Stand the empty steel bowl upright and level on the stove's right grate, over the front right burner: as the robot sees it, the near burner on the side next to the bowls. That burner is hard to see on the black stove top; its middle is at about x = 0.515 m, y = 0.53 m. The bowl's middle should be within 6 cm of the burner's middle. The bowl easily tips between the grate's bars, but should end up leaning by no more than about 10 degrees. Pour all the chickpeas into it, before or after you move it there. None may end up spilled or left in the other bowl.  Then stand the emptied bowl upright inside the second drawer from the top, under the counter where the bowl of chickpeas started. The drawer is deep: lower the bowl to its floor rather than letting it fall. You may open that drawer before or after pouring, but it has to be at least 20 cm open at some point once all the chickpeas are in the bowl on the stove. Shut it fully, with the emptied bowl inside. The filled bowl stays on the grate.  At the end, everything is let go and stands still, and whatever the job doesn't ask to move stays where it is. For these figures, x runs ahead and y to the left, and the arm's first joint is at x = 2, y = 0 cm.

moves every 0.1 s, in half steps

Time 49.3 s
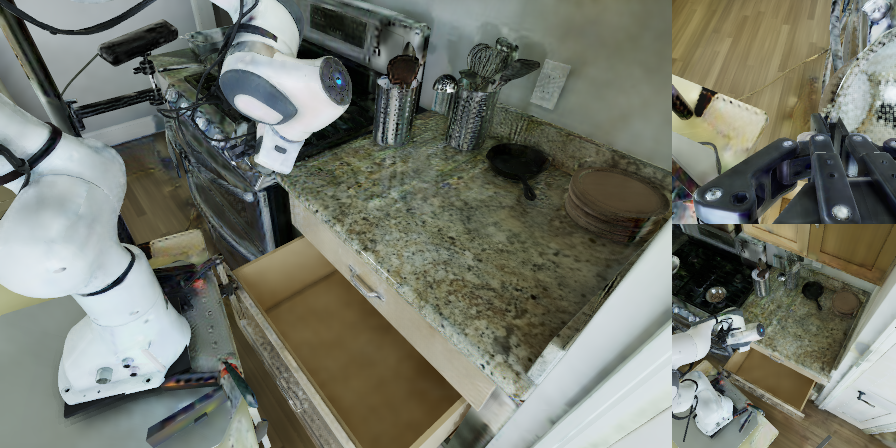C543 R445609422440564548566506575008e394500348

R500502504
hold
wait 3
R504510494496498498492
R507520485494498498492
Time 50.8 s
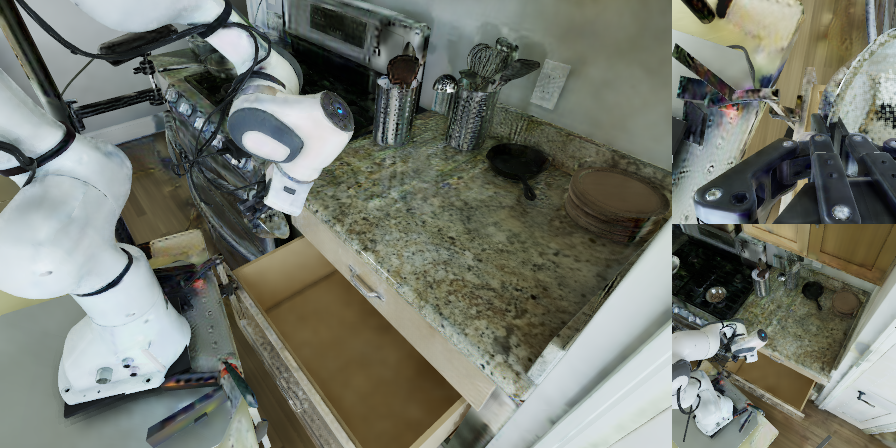C543 R452635400447581525566521572008e404499352

R538624395453496486492
R540624397453496486492
R547616402459500485492
R553608406467504487492
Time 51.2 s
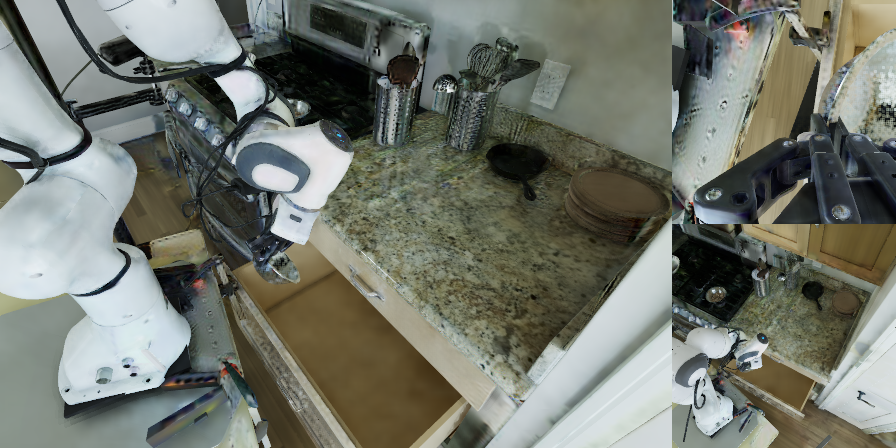C543 R457652383453588504567533567008e419500354

R565596413477510486492
R576586416485516487492
R588576417491520487492
R596568420497524486492
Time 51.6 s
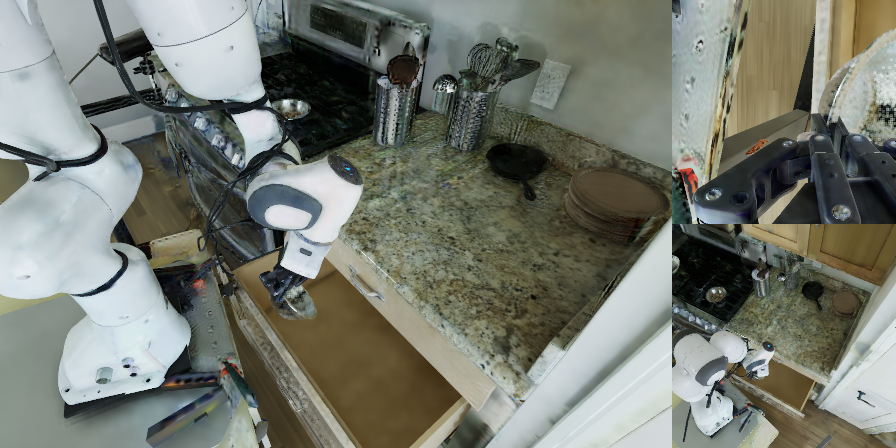C543 R467665368460591499575534557008e436503350

R604564422499526484492
R606562422499526484492
R605564426499524484492
R603566428501520486492
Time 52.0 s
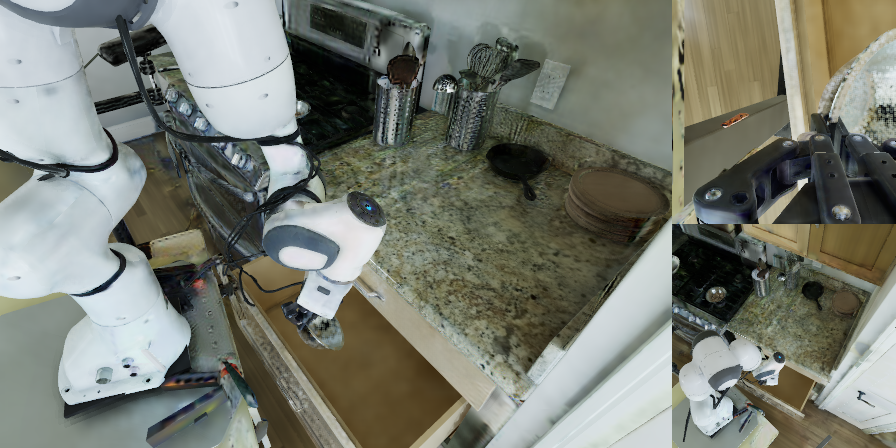C543 R481673356467594505585527545008e448508344

R598574444505510484492
R593582457507500483492
R585596479510484479492
R580606496514470479492
